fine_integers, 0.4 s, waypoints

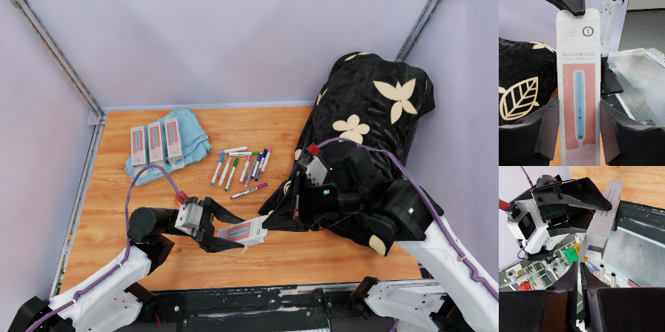R 136 -28 366, 13 81 -58, -12 -57 -82, 2. L 139 30 277, -17 -97 15, -99 17 -1, 48. Camera -34 21 902, 49 -2 -87, -2 -100 1
13586,-2808,36586,-21787,2076,-747,161,13908,3043,27719,9793,-11724,11437,4766

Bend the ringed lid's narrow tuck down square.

13723,-2305,36893,-18337,1671,-866,0,13820,3048,27399,9910,-11593,11172,3718
